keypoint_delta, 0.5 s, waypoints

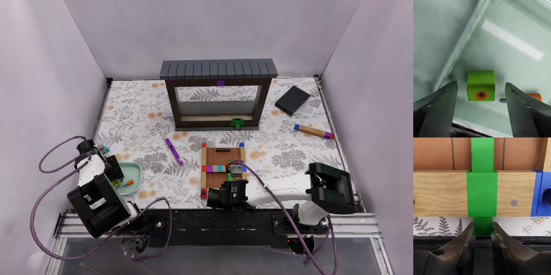R 77 922 264, 0 88 48, 100 0 0, 18. L -403 922 346, -14 97 22, 87 1 50, 52. Camera 949, -2 86 51, 100 2 0

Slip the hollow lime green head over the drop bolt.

R500500500518500500482500500 L500500500456500475547501527
